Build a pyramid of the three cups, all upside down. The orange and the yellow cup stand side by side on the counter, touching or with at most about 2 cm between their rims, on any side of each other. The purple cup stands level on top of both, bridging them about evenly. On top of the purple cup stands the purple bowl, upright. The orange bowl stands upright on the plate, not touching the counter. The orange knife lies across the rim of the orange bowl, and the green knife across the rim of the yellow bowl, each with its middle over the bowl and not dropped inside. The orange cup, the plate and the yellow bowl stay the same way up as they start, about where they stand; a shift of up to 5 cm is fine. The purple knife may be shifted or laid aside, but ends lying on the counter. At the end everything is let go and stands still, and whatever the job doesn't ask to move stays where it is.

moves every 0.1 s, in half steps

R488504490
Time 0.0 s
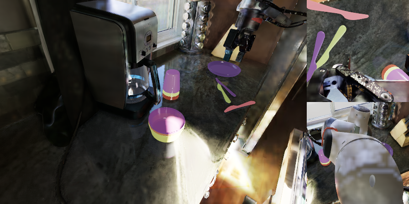C537 R578566393483597482420475446088e647462307

R476508480
R442520455502502500489
R411530433502506502489
R381540407504510502471
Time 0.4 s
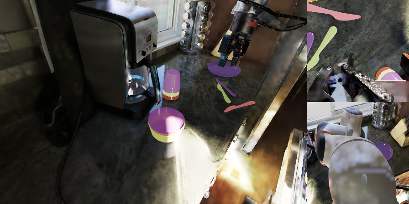C537 R570569387483597482420476445077e646462306

R365548389506512504480
R359552383506514504462
R357554381506516504472
R367556391504514502466
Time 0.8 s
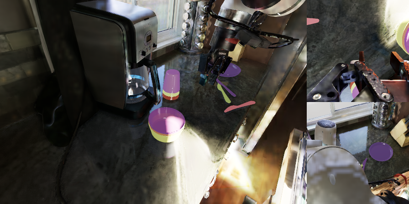C537 R548576368481597486418476448043e642461306

R373556401504514502476
R399552425502512502486
R419546445500510502495
R448538468500508502500
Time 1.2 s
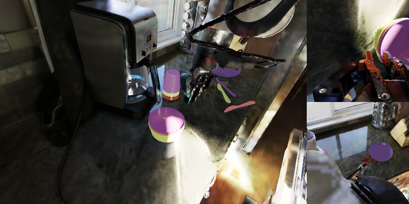C537 R533584356480597489416477451024e635462308

R464528484498506502500
R476514496
R480504500
R482498500
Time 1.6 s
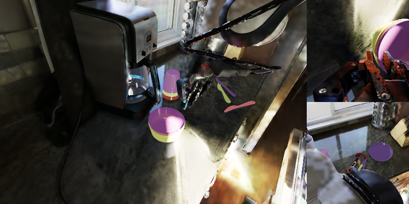C537 R532588354480597488416477452024e631462310

R484494500
R486494500
R486496500
R488496498
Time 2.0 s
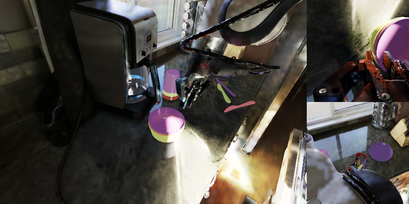C537 R531587355479597488415476452024e631462310

R490500498
R494500498
hold
hold
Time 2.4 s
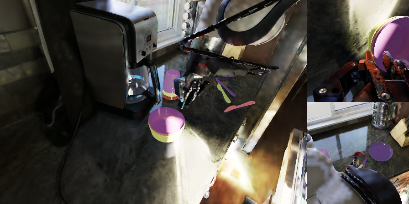C537 R529587354479597488415476453024e630462310

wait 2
R500514500
R496526498
R494544494
R492558492
R494554492
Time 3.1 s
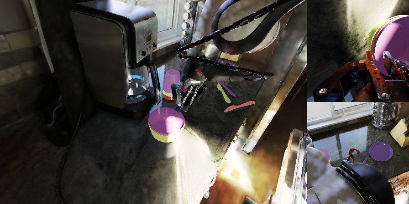C537 R528592354479597488414476454024e627463312

R498546494
R502528498
R504512500
R504502502
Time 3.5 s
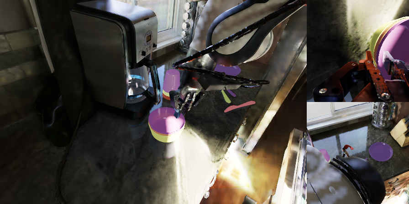C537 R527597353479597488414476455024e623464314

R504498500
R504498500
R504498500
R504498500
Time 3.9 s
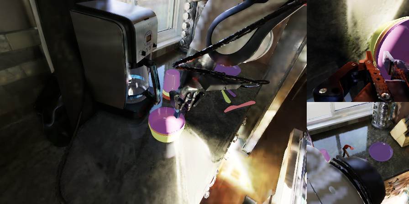C537 R527597353479597488414476454024e623464314

R504498500
R504498500
R504498500
R506498500
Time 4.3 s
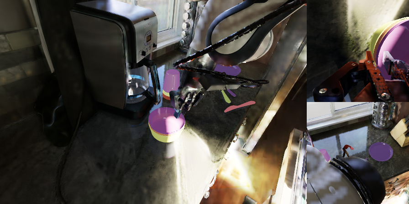C537 R527597353479597488415476453024e623464314

R506498500
R506498500
R504498500
R504496500
R504496502502500500476
R504496502502500500476
R502498502502500500478
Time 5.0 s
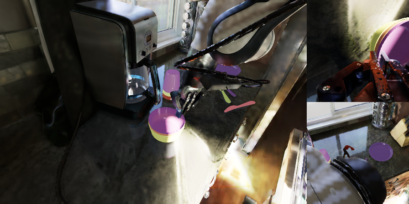C537 R527597353479597488415476453008e624463314

R502498502502500500488
hold
hold
hold
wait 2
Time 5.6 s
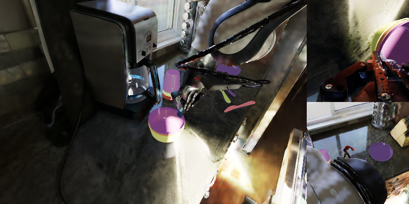C537 R528596353478597489415476453004e624463314

hold
hold
R500486500
R500470500
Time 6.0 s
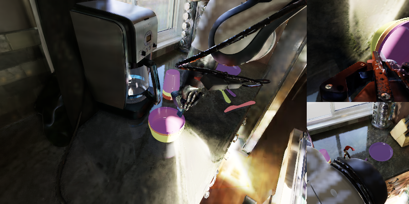C537 R528596354478597490416476452004e625463313

R502440500498504498497
R506414502498508498497
R524402516496512498497
R540400532496516498497
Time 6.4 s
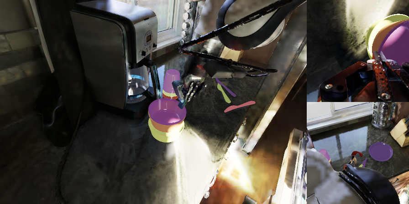C537 R528585355478597491415476454004e631462310

R577418561496524498497
R603434583496530498497
R629460597496536496497
R645480601496540496497
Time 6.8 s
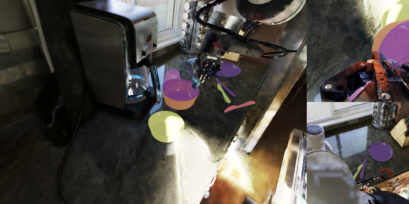C537 R542576369476597494409476467004e642461305

R651498599496544496497
R651506597496548498497
R645512601496550498497
R639514605496552500497
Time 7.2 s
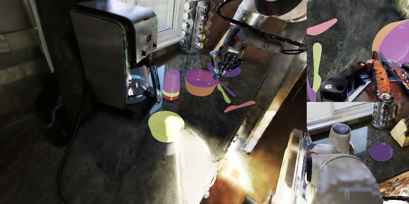C537 R565577385476597499403476490004e647462301

R629514617498554500497
R623516627498556500497
R613520637500556498497
R605526649498554498497
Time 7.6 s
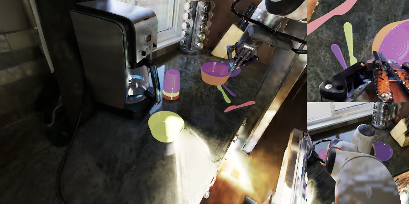C537 R586578403475597506405474517004e647462303

R595530663498554496497
R588534673496552496497
R584540681496550496497
R580544685494550498497
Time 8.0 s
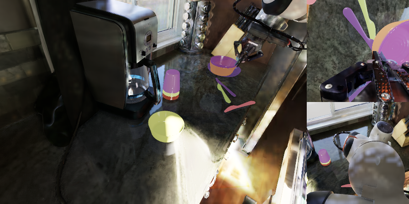C537 R601580424478597513412474540004e642462314

R580550685494546498497
R580554687496542498497
R576560671496536498497
R571566657496530500497
